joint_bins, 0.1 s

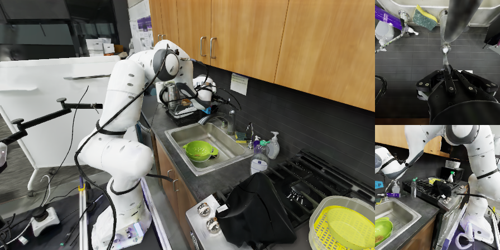R joints 40 31 -13 -96 -95 157 117, 734 361 388, 88 -3 -48, 4 100 0, 9. Camera 3 -517 834, 39 79 -48, 88 -47 -5

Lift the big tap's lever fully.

127 128 129 128 128 128 128 26
